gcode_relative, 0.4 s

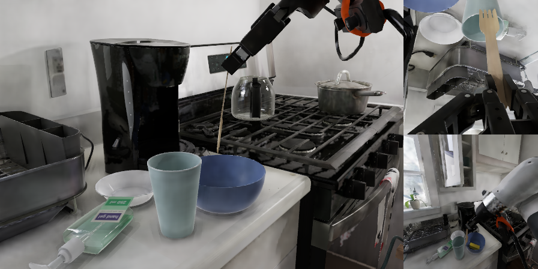R 305 551 286, 60 32 -73, -48 88 -1, 16. Camera 28 989 334, 58 -76 -29, -80 -61 -2

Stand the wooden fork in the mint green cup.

G91 G1 X37.4 Y19.0 Z-3.1 A0.0 B0.0 C0.0 S0.0
